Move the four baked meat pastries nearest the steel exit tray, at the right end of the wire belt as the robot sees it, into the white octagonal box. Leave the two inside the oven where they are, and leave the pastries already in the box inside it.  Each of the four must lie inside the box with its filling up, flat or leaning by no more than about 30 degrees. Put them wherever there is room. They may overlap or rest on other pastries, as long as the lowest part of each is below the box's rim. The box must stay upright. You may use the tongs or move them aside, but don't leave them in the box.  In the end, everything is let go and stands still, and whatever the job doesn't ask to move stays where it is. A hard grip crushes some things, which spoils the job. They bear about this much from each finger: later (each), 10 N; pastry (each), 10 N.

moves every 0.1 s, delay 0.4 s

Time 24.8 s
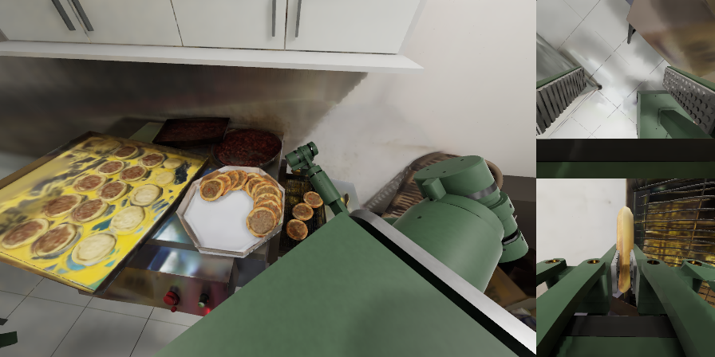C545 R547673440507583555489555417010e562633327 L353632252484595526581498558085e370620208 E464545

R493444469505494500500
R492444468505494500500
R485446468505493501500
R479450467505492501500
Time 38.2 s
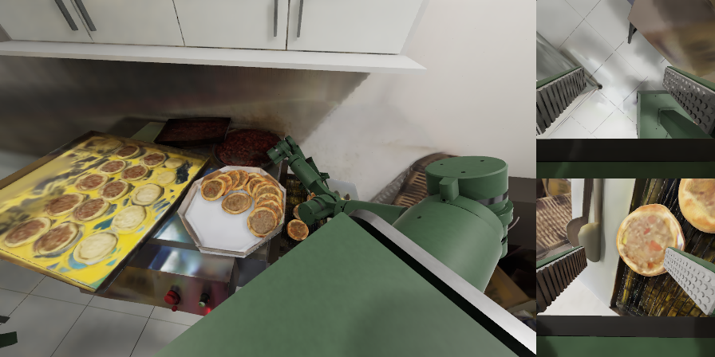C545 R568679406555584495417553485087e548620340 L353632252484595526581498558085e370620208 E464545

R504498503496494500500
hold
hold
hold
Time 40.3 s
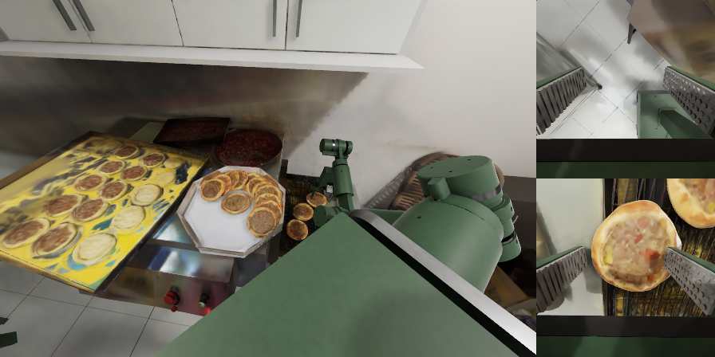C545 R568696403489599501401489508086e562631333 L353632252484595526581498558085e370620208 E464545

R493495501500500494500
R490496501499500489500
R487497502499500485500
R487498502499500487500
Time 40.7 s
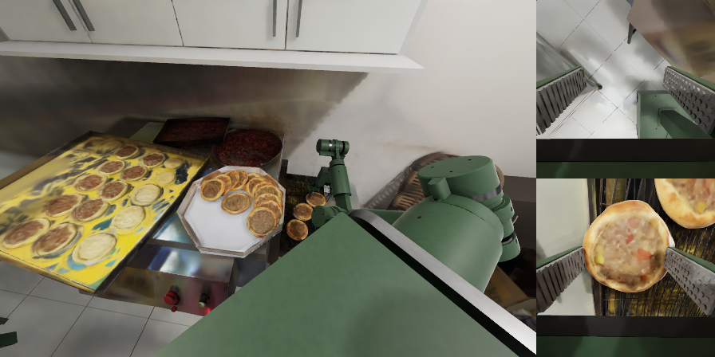C545 R565695404491600501401491508086e560630333 L353632252484595526581498558085e370620208 E464545

R489499502499500490500
R494499502500500495500
R498499500
hold
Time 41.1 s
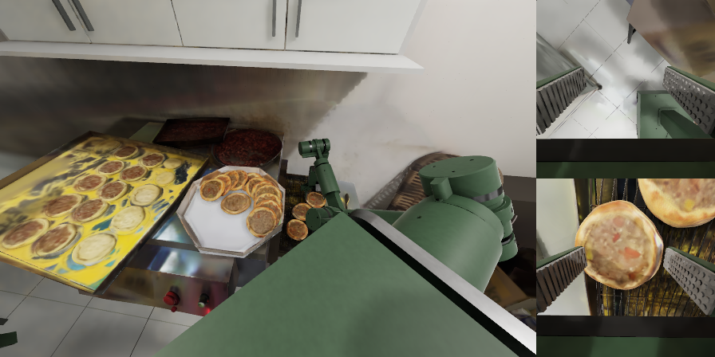C545 R560694404510600499401510509086e554628333 L353632252484595526581498558085e370620208 E464545

hold
hold
R503502500
R505505499500500501500
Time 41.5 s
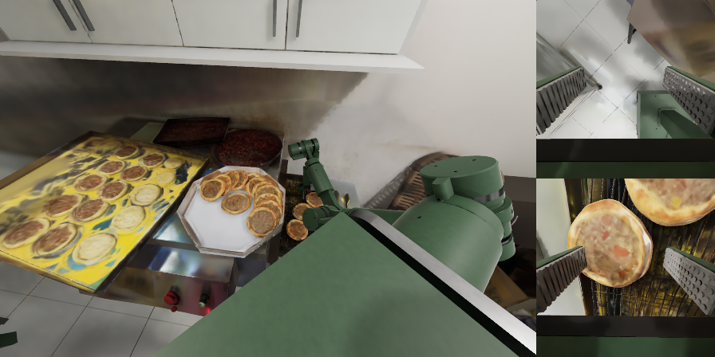C545 R559694405514599499401514508086e552627334 L353632252484595526581498558085e370620208 E464545

R505507499
R505507499500500501500
R503505499500500502500
R501504500
R500503500
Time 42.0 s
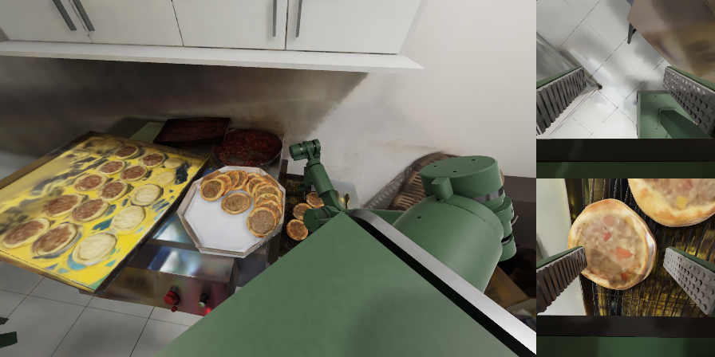C545 R560696405513599499401513509086e553628333 L353632252484595526581498558085e370620208 E464545

R499502500500500501500
R498501500
R497501500
R498502500500499501500
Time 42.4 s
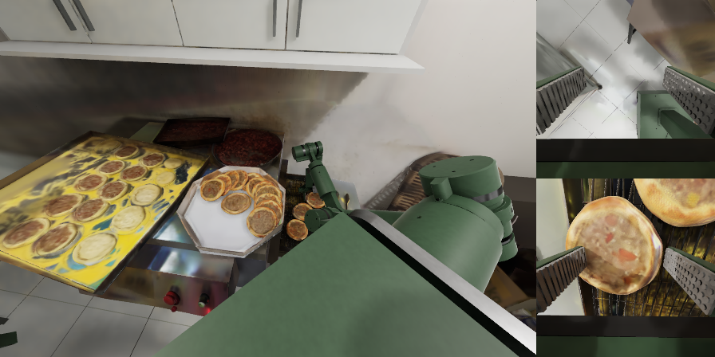C545 R561698404512599499401512509086e554628333 L353632252484595526581498558085e370620208 E464545

R499502500
hold
hold
hold
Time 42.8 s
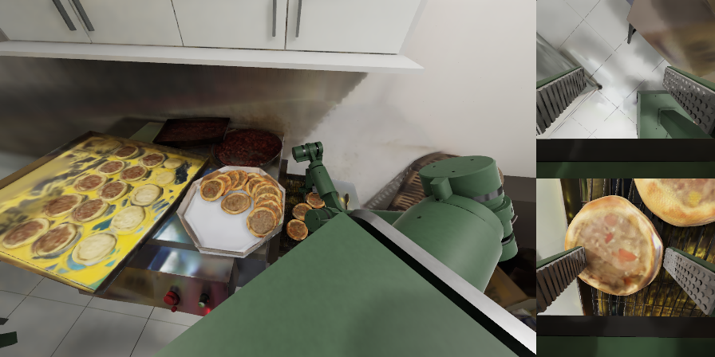C545 R561698404511599499401511509086e554628333 L353632253484595526581498558085e370620208 E464545

hold
R499500500
R498499500
R497499500
R496500500
R496500500
R496500501
R497500500
hold
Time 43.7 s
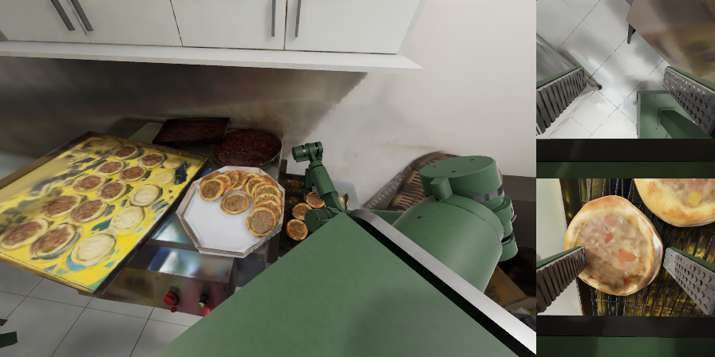C545 R560698405511599500401511508087e554628333 L353632252484595526581498558085e370620208 E464545

hold
hold
hold
R501499500
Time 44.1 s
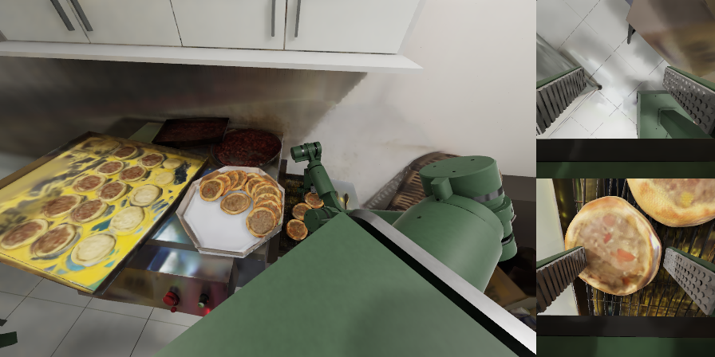C545 R558698405510599499401510508087e553628333 L353632252484595526581498558085e370620208 E464545

R502499500
R504499501
R506499501
R506500500
R505500500
R504500500
R504500500
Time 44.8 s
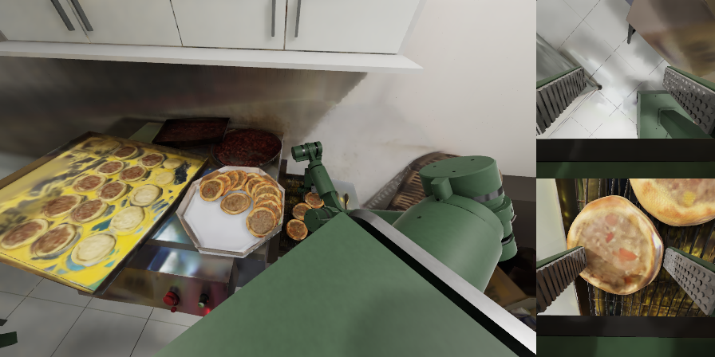C545 R560698405510599499401510508087e554628333 L353632252484595526581498558085e370620208 E464545

R503499500
hold
hold
hold
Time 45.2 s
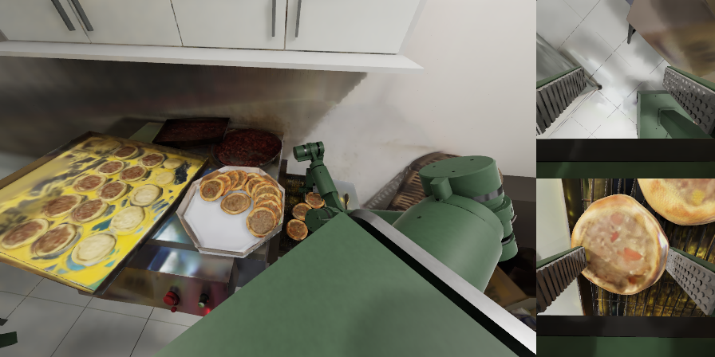C545 R561698405510600499401510508087e555628333 L353632252484595526581498559085e370620208 E464545

hold
R500501501500500499500
R499502501500500498500
R501500500
R503499499
R503500499
